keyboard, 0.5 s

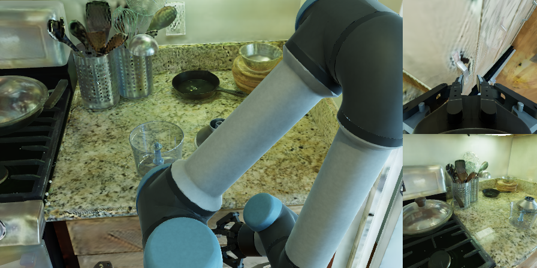R 29 864 713, -72 55 43, 8 68 -73, 28. Camera 763, 0 60 80, 100 0 0

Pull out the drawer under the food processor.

> d1 r2 s16 k5 e1 l2
